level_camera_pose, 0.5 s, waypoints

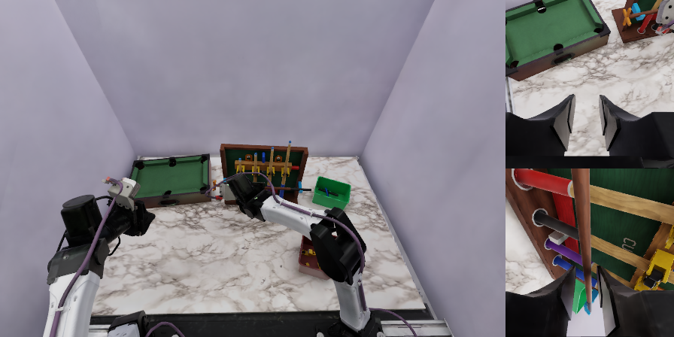R 35 704 556, 4 57 82, 3 -82 57, 31. L -313 597 372, 26 43 86, 96 0 -29, 31. Camera 840, 1 73 68, 100 -1 0
R509676389504557582503418557031 L422649343526543586596500471031

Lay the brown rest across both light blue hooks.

R511671377506558581507419558032 L422649343526543587596500471032
